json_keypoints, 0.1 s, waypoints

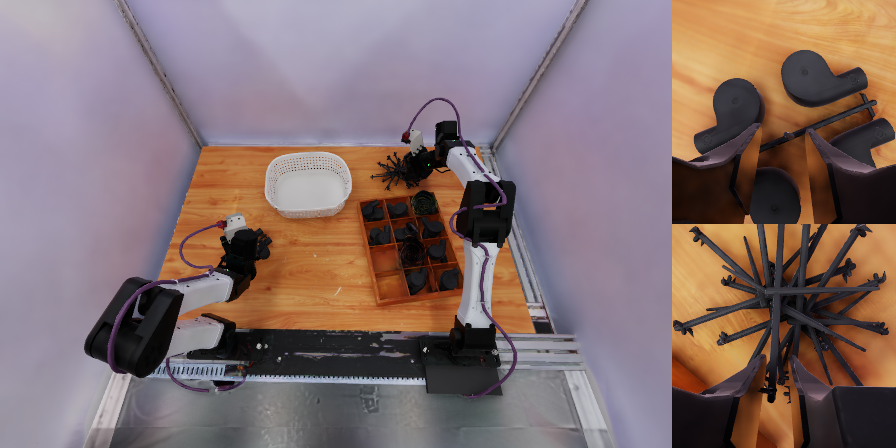R 563 -226 53, 42 55 -73, 78 -63 -2, 19. L 283 309 35, 78 37 -51, 39 -92 -6, 33. Camera -110 -2 853, 51 3 -86, 2 -100 -2
{"right": {"points": [513.0, -291.3, 140.6, 548.2, -213.6, 53.9, 578.5, -238.1, 53.1]}, "left": {"points": [189.3, 265.0, 95.8, 293.4, 284.4, 33.4, 272.6, 333.5, 36.7]}}

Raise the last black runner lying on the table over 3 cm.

{"right": {"points": [503.4, -303.4, 193.4, 538.7, -225.0, 107.3, 569.9, -249.6, 106.9]}, "left": {"points": [198.1, 264.3, 103.9, 306.3, 281.5, 48.1, 285.6, 330.8, 48.8]}}
